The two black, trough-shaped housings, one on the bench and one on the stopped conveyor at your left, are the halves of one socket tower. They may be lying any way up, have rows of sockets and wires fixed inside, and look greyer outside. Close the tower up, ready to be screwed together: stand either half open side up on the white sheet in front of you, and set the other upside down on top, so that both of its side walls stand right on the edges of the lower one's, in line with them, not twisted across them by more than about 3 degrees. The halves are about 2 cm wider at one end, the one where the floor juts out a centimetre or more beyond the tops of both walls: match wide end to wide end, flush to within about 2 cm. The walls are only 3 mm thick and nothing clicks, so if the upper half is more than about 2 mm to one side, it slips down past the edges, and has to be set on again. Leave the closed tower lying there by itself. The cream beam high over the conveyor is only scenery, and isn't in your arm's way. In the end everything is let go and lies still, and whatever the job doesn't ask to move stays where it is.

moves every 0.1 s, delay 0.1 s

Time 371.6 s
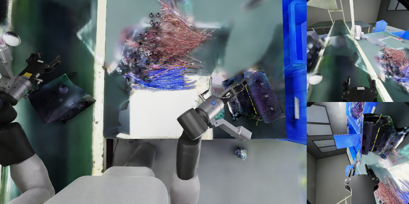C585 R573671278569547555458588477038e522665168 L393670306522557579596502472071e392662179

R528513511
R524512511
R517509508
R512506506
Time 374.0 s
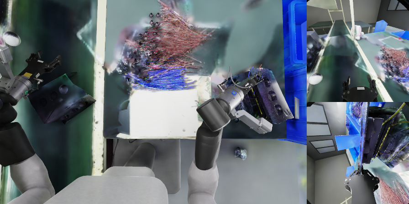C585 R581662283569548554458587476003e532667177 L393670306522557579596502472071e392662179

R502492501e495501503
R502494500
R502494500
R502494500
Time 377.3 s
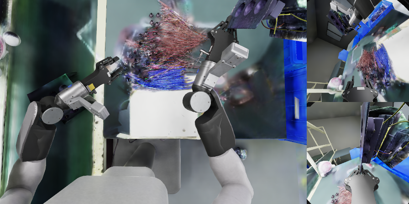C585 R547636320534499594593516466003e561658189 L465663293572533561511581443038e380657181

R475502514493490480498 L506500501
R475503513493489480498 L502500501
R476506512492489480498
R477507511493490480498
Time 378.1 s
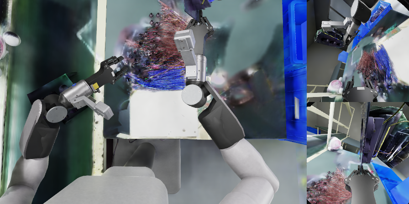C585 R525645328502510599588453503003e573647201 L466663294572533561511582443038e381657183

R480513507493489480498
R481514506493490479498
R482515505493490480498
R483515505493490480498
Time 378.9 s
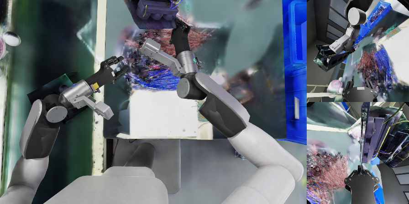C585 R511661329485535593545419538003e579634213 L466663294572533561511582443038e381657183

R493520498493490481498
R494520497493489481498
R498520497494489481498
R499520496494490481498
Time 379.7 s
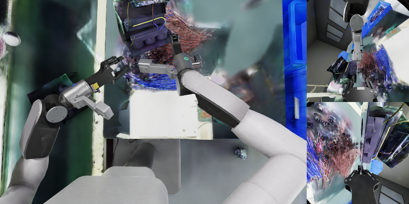C585 R509679324486559580491419558003e580624222 L466663294572533561511582443038e381657183

R499500502e499503500
R498499501
R499499501
R499498502
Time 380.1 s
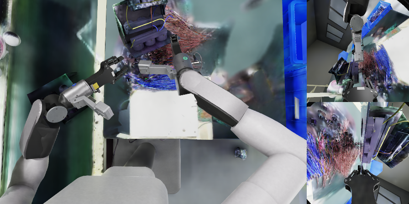C585 R509680324486559579490419558003e580624223 L466663294572533561511582443038e381657183

R498498502
R499498502
R499498502
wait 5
L507502504
L513503509499500499500
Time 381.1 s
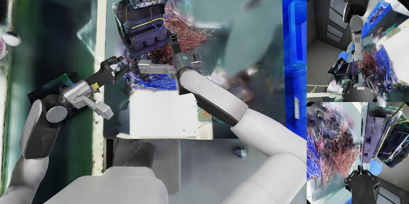C585 R509679324486559580490419558003e580624223 L467663294572533561511582443038e382658185

L520505515
L524507519
L525507518499501499500
L522506517
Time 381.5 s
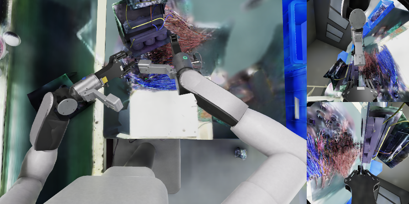C585 R509679324486559580490419558003e580624223 L475666301573533560512581442038e388660191

L515505513
L511504508
L507502504
L505501503
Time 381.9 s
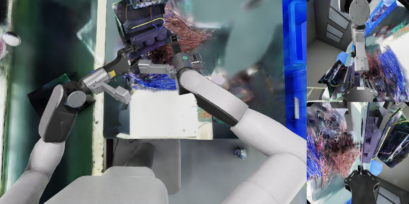C585 R509679324486559580490419558003e580624223 L480668305573533560512581442038e392661196

L502500502500500500463
L500500501500500500463
L500500500500500500475
L500500500500500500495
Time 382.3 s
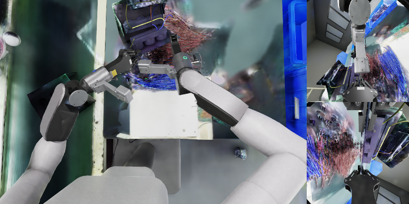C585 R508679324485558580490419558003e580624223 L481668305573533560511581442003e392662197

hold
hold
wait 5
R500501499500500500535
R500501499500500500535
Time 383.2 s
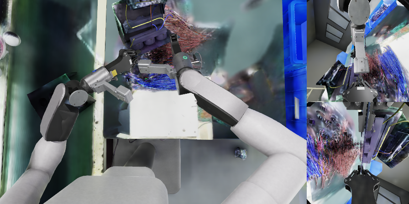C585 R508679325485558580490419557019e580624223 L480669305573534560511580441003e392662197

R500501499500500500527
R500502499500500500508
R500502499
R500502499
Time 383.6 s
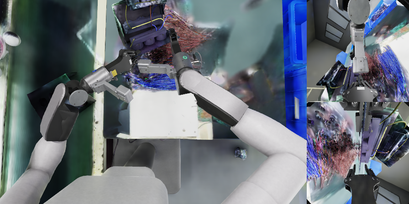C585 R508678325485558580490418557036e580623222 L480669305573533560511580441003e392662197

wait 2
R502494490
R503486480
R504481473
R504478470
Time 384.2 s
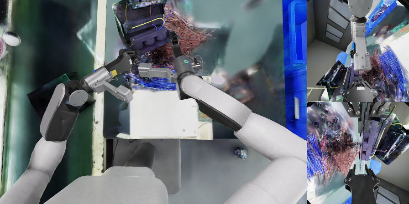C585 R509674318485558580490418557036e584621219 L480668305573533560511580442003e392662197

R507483471500496500500
R510488474500492500500
R518492473501488499500
R521493471503484499500
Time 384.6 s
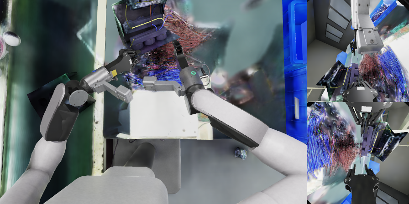C585 R512668307476557579484418554036e591613208 L480668305573533560511580442003e391661196

R526499470502483499500 L493502480494503497498
R528502471502483498500 L487503459489507495498
R528504471502483498500 L484507446485510495498
R529505471502483498500 L485508441484511495498
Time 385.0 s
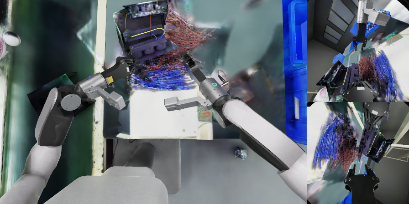C585 R520667295455553572470415543036e597600192 L478669292580535548511571430003e387660189

R531506469502483498500 L491508440484511495498
R532506468502483498500 L495509439483511494498
R533506466501483498500 L501509438483511494498
R533506465501482498500 L505510438483511494498
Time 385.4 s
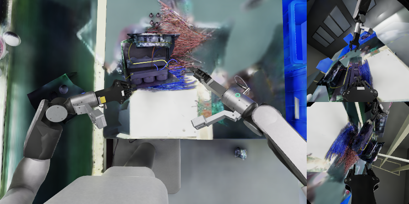C585 R532668280435551557457414528036e598590181 L477671264591535524504550413003e380656177

R534506463502482498500 L510512438483511494498
R535506463502483499500 L513513438483511494498
R533506465501485499500 L515518441483511494498
R531506468501486499500 L516521445484511494498
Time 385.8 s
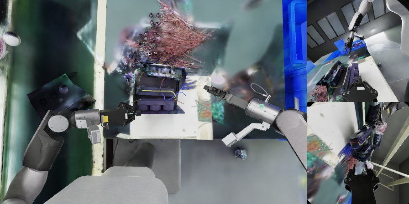C585 R543669267424550542451414514036e597587178 L482675244595529505495532406003e378654171

R519503482501493499500 L511523463489507497498
R509502496e500495502 L508521477493504498498
L504515487496502499498e497499502
R500501498 L503510490497502499498e495498504
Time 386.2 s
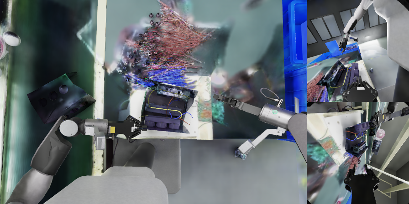C585 R548670263422551538449414510036e597585178 L486683233597526496490522403003e379654169

R500501499 L501505494
L501502497
hold
hold
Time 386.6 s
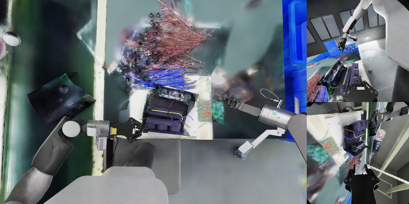C585 R548671263422551538449414510036e597585178 L486684232597525494489521403003e379654169

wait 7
L500507500
L500513500
L500514500
L500510501
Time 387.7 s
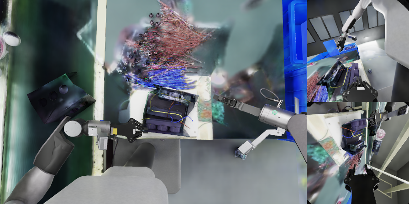C585 R548671263422551538449414510036e597585178 L486687232597525494488521403003e379654169

L500505501
L500502501
L501501501501499500526
L501501501501499500526
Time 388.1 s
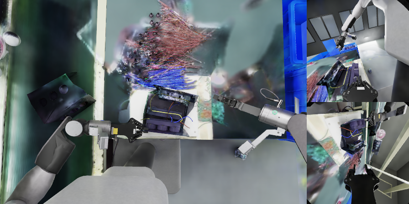C585 R548671263422551538449414510036e597585178 L486688232597525495489522403007e379655169

L500502499500500500520
L499503499499500501505
L499502499
hold
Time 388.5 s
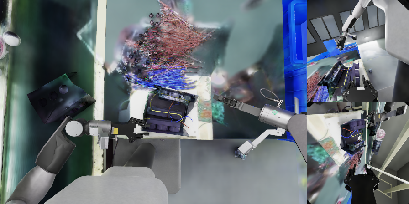C585 R548671263422551538449414510036e597585178 L487688232597525495489522403028e379654169

hold
L489498501
L479495502
L469494505
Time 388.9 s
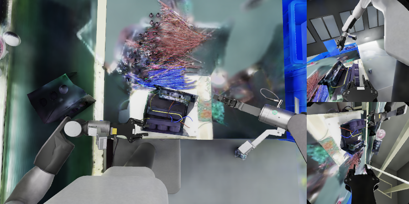C585 R548671263422551538449414510036e597585178 L483687232597524495489522403028e377652169

L464493506
L458492510501498502500e470476502
L455490513500496503500e468471503
L450487519500495504500
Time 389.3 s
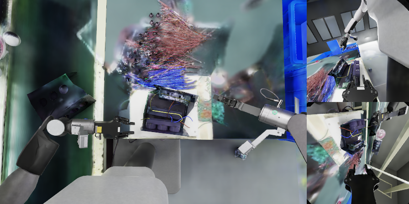C585 R548671263422551538449414510036e597585178 L465682236597526498493521403028e366643169

L447484525500495504500
L448480529500495505500
L450478532500494505500
L452474533500494505500e475463512
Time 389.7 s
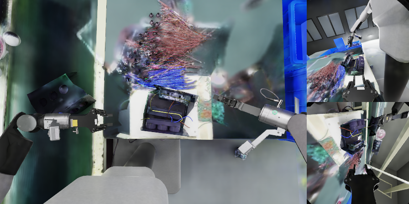C585 R548671263422551538449414510036e597585178 L445673247595530506499520402028e356631171

L454472534500494505500e476460514
L455471534500495506500
L457470534500495505500
L458468535501494504500
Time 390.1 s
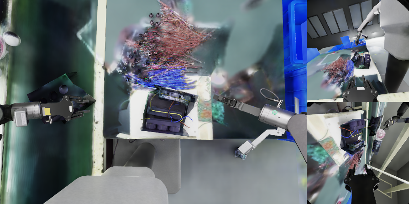C585 R548671263422551538449414510036e597585178 L427661260593535512506520402028e349618176

L458468535501494504500e489468514
L458467535500495504500e489466517
L457469535499495505500
L456469536500494505500
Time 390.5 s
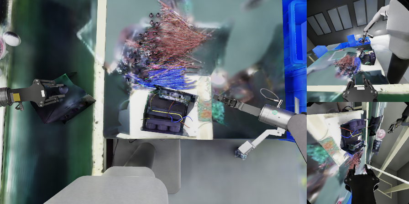C585 R548671263422551538449414510036e597585178 L410648273590539519512519403028e345607181

L455469536501493505500
L451475535501492505500
L448480533500491506500e498465517
L443493527499490507500
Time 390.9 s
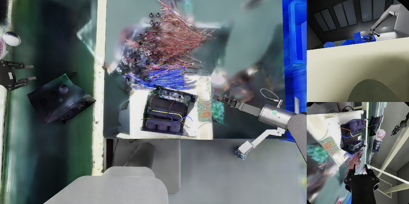C585 R548671263422551538449414510036e597585178 L393639284585544528521520404028e344599186

L442504522499490507500
L443519512499489507500
L446529505498490507500
L455540495499490504500e500512493
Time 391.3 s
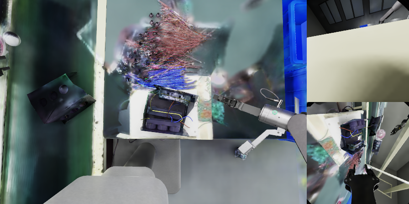C585 R548671263422551538449414510036e597585178 L371644289576552538532522408028e344594188

L461549489499491505500
L472554480499492503500
L478555477498494503500e502531481
L483556474498495502500e503530481
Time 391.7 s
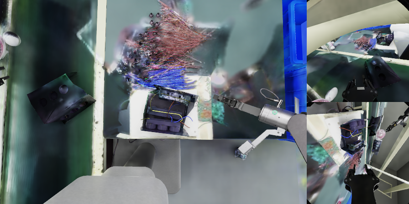C585 R548671263422551538449414510036e597585178 L358666282568558544539522411028e344600184

L487552478501495501500
L488552477500495502500
L489554474499495502500
L491543479499496501500
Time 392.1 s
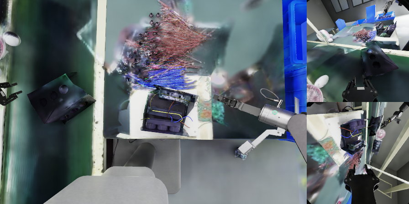C585 R548671263422551538449414510036e597585178 L353688272563560550545525414028e346611178

L493536483499497500500
L496530483498499501500
L500526483497500501500e502505499
L501515488497501501500e500500501
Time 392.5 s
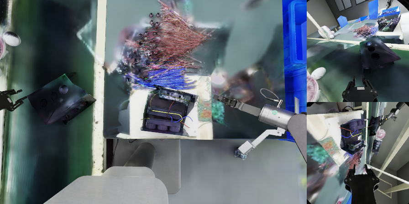C585 R548671263422551538449414510036e597585178 L351696269561560552547526416027e348615177

L503512488496501500500
L500502499
hold
hold
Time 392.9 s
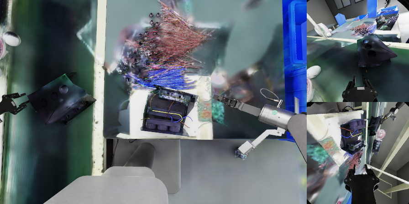C585 R548671263422551538449414510036e597585178 L351698267561561551547524415028e348616177

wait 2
L504505503500500500494
L509510506500499500494
L515515510501498499500
L519518513
L519517514
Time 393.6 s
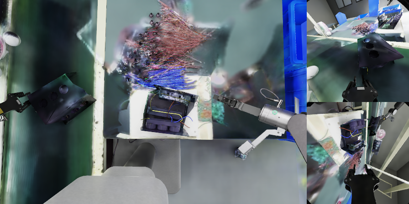C585 R548671263422551538449414510036e597585178 L356704269560561551548524416023e349620177

L515513515501499499500
L511508511
L508506507
L505504505
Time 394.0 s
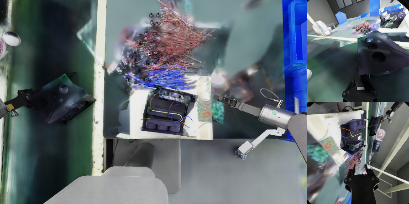C585 R548671263422551538449414510036e597585178 L360709274560560552549524416023e352626179

L503503504
L502501502500500500477
L501500501500500500477
L501500500500500500488
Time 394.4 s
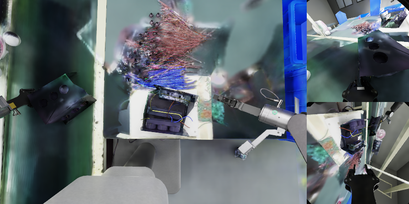C585 R548671263422551538449414510036e597585178 L361709274560560552549524416003e352627180

hold
hold
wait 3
L500492500
L500486500
